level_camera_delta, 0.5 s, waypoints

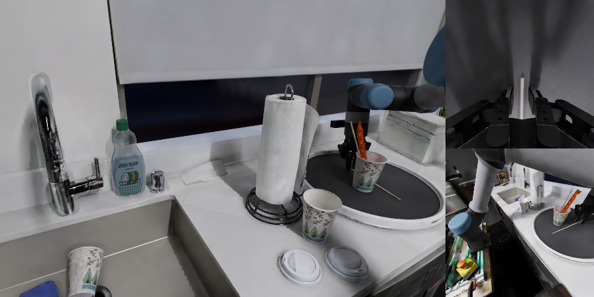R 495 432 862, 7 98 -20, 94 0 33, 22. Camera 472, 2 41 91, 100 -5 0

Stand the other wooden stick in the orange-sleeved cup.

R501499499500500500478
